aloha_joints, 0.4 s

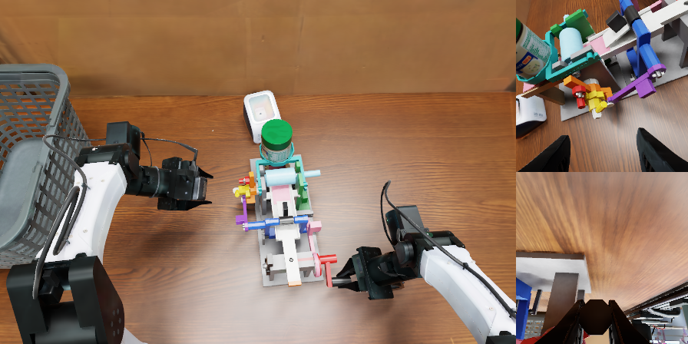R joints 2 78 36 -51 -37 85, 182 -143 72, -3 60 -80, -100 -9 -3, 18. L joints 6 100 78 -61 53 107, 349 147 194, 15 -79 -60, -93 9 -36, 48. Camera 20 36 866, 48 0 -88, -2 -100 -1
[0.107, 1.747, 1.369, -1.066, 0.926, 1.869, 0.49, 0.036, 1.359, 0.633, -0.882, -0.651, 1.478, 0.19]

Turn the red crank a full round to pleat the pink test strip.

[0.107, 1.747, 1.369, -1.066, 0.926, 1.869, 0.49, 0.054, 1.524, 0.663, -0.756, -0.627, 1.508, 0.06]
